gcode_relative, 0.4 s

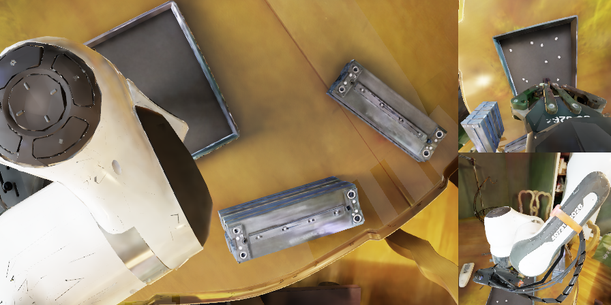R 573 275 44, -2 -2 -100, 96 29 -3, 5. Camera 583 223 681, -9 -15 -98, 2 -99 15

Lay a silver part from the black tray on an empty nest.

G91 G1 X-55.4 Y-70.6 Z27.4 A-0.1 B-0.1 C0.0 S0.4
